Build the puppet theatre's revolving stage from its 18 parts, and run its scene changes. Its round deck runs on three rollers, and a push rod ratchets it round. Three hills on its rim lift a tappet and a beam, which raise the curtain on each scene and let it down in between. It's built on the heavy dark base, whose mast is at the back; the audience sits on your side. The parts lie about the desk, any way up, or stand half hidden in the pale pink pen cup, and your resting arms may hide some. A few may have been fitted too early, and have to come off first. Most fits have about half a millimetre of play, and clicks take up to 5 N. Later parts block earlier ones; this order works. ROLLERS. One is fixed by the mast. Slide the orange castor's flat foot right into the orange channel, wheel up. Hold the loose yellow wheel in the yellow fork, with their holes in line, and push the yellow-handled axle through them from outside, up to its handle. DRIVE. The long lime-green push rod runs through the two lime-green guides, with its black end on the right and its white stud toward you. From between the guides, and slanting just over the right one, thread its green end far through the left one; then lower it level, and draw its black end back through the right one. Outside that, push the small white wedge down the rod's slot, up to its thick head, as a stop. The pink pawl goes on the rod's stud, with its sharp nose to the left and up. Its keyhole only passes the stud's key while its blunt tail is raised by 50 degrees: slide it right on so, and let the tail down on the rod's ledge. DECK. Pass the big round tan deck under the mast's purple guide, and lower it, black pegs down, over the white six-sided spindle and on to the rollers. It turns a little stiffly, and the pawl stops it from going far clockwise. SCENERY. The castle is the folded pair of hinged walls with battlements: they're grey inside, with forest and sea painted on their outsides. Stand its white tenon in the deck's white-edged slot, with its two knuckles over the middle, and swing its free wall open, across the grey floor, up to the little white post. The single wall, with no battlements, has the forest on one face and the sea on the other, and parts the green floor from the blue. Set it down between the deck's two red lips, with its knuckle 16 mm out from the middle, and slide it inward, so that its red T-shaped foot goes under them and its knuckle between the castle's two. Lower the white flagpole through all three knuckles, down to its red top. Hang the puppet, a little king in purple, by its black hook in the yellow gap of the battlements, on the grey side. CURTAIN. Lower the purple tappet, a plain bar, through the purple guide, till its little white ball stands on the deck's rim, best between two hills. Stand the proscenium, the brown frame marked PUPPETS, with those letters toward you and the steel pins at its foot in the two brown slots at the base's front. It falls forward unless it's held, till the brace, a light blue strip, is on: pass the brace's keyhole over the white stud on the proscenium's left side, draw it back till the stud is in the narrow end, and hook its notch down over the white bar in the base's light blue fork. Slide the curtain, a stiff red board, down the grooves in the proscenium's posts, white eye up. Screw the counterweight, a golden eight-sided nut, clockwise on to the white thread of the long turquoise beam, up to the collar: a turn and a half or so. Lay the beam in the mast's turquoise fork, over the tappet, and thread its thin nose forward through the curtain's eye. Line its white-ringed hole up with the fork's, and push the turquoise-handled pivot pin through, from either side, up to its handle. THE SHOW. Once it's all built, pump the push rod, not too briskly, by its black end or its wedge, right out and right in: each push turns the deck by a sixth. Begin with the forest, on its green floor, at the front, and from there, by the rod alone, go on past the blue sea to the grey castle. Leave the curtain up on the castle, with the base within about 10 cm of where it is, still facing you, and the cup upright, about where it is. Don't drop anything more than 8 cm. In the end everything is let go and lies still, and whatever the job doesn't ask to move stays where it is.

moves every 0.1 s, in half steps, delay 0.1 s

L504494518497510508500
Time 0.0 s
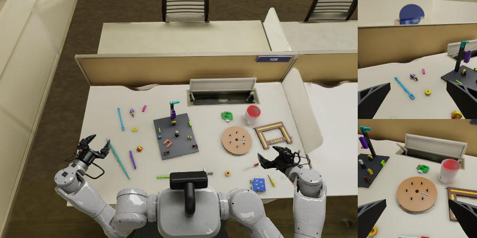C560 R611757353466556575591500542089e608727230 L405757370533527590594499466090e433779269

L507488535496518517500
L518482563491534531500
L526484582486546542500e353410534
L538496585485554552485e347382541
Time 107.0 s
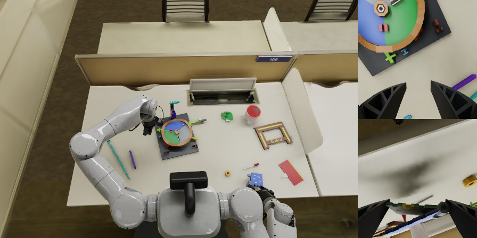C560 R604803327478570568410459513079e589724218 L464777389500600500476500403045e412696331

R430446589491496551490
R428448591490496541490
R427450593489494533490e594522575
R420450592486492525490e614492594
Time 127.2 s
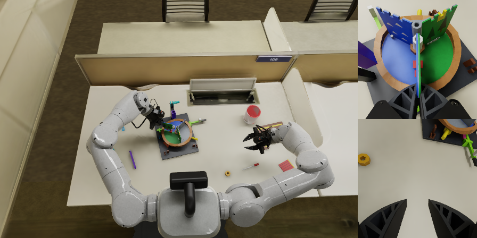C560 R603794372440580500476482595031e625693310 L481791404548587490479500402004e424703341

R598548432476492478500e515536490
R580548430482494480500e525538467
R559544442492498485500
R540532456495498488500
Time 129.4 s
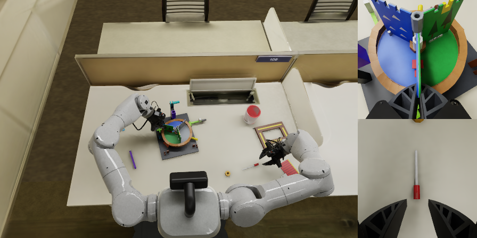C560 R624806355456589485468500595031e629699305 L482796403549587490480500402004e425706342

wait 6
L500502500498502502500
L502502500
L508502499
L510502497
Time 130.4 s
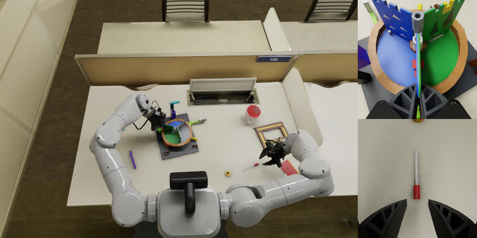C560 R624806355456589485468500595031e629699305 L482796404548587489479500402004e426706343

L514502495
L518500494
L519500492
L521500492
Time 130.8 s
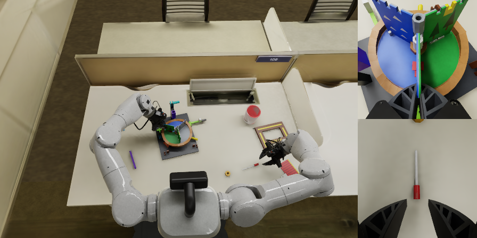C560 R624806355456589485468500595031e629699305 L484796404548587490479500402004e427706343

L518500494
L516500494
L510500495
L508500495
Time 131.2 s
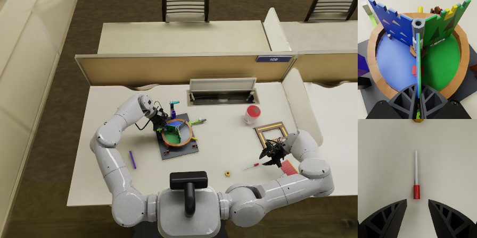C560 R624806355456589485468500595031e629699305 L485796403548587489479500402004e427706343

L506500497
L504500498
hold
hold
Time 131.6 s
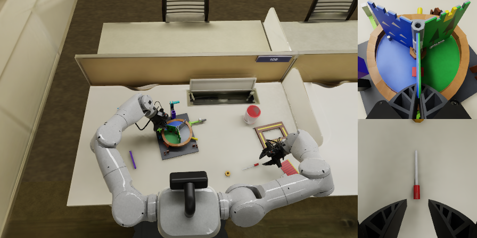C560 R624806355456589485468500595031e629700306 L486796403548587489479500402004e427706343

hold
R492518497500500500493 L502500498500502500516
R483534494500498498493 L502500500500502500516
R479540490500498498493 L500500502502500500511
R477538492e506522495 L498498504
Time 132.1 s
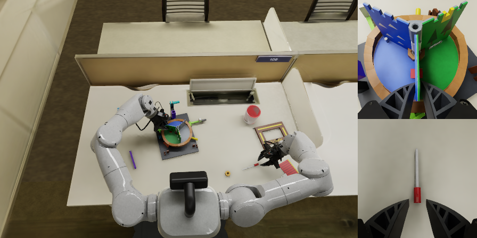C560 R621811354457589485468500595024e629701306 L486797402548587489478499403019e427706343

R483532494e506522495 L496498502
R486522497 L498496504
R494510501 L490482505
L480466506
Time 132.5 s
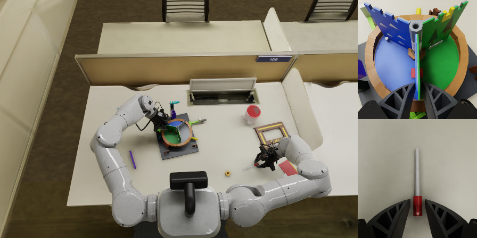C560 R619816352457589485467501595022e630704306 L485796403548587489478500402019e425705342

R500500502502498500478 L460466518505486493500
R500500502502498500478 L446474527509472487500
R500500502500500500489 L421504536514450479500
R500500502500500500489 L412524545517436470500
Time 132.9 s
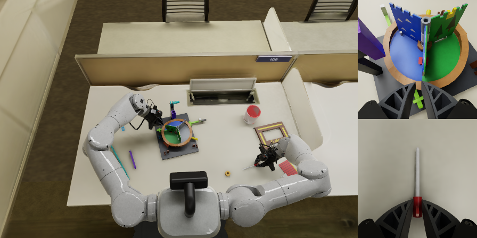C560 R618816352457589485467500594011e630704306 L476791409556582506498509400019e416706335

R502500502500500500489e503508492 L401542540515430470500e408560419
Re505508489 L403546539515428472500e424564421
L409546535516428474505
L411548531514428479505
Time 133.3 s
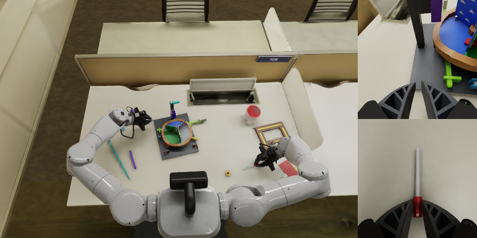C560 R618816353457589485467500594011e630705305 L456798420557567548551517416020e402715322

L422544528512428481505
L426542525512428481500
L438538520512428481500e491552473
L443538514510428483500e503556486
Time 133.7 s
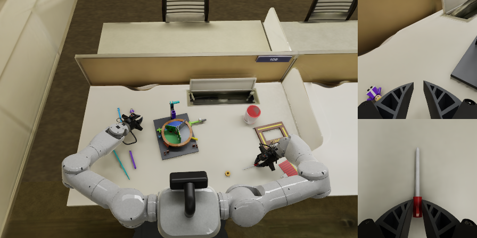C560 R619816353457589485467500594011e630705305 L439804429529553580589515457025e398723315

L456534506510428483500
L470532503508430483500
L488520501506438483500
L496514498505446487500
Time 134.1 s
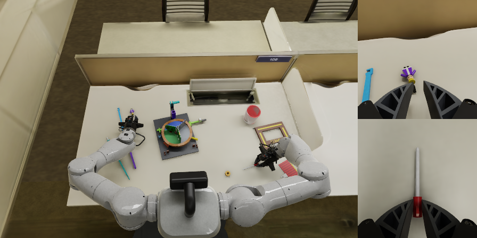C560 R619816353457589485467500594011e630706305 L429808431488544589599505510025e401732316

Re503506490 L502508498503462492500e528540517
Re503506490 L504508498503476492500e521534510
L500508496502486496500
L502508496
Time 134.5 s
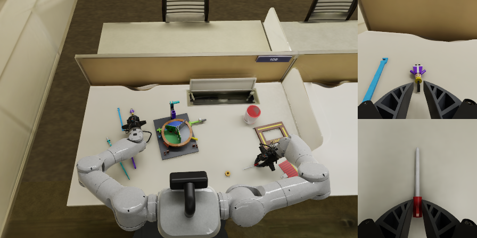C560 R619816353457589485467500594011e630706304 L428809431472543586595500531025e405738320

hold
hold
hold
hold
hold
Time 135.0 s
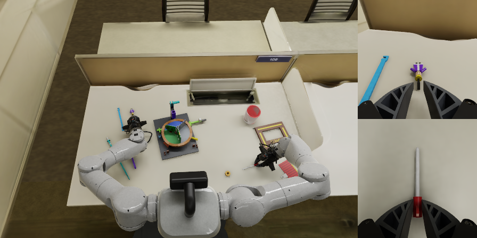C560 R619816353457589485467500594011e631706303 L428809431472543586595500531025e406738320

hold
R500480500 L496508517
R498462500502498498490 L491516531504502500500
R464458528516484500490 L490520537
R431464551526470501490 L489522535
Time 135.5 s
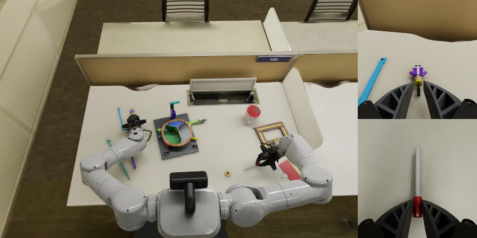C560 R617811354460590486463498593011e631706300 L426812436473541587595500530025e408740322

R406464567534458503490 L495516529
R397464574541450504490 L496512520
R390462569543446506490e497498512 L499508510
R390460563543444506490
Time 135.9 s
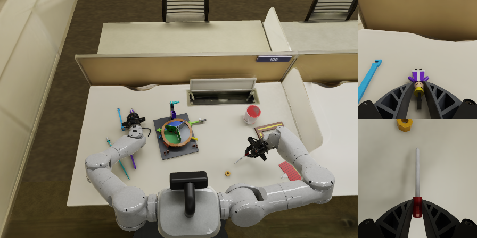C560 R598804369461592499435473571011e631704301 L425814440472541587595500530025e411742324

R385456561545442510490 L502502500502500500475
R387454557545440510490 L502500500502500500475
R388452549545438510490 L502502498500500500487
R388450545545436510490 L500502498500500500488
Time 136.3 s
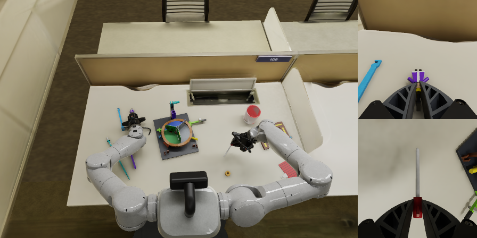C560 R576795382453588511416452524011e629703306 L425814440472541587595499530012e412742325

R387448541545436512490 L500502500500500500488
R389448537546436514490
R391448533546438516490
R394450530546438516490
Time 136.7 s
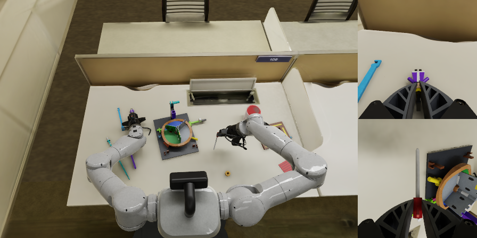C560 R553784390438577515423445466011e625701315 L425814440472541587595499530012e412742325

R394450526546438516490
R394450522546438514490
R391450519546438516490
R391450519544438518490
